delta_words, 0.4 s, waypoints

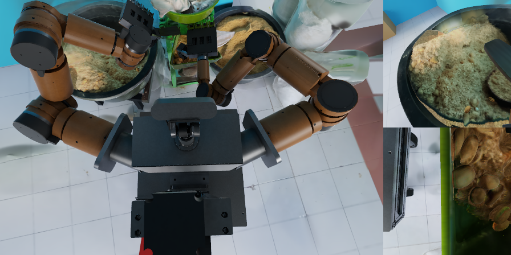R 1 977 660, -9 98 16, -56 8 -82, 28, tips -98 -80 142, -90 -105 142, -65 -121 143, -37 -90 42, -19 -109 34. L -265 927 687, -47 88 -8, -41 -13 90, 24, tips -95 79 145, -99 117 143, -61 115 140, -37 91 42, -18 109 36. Camera 1591, -1 97 25, 100 1 0

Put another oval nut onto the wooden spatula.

R right 4 down 1 away 6 ccw 1 tipleft 1 close 1t500500500i500500500r500500501l500500501 L right 0 close 1t501500500i499501500m500500500r500500500l500500500
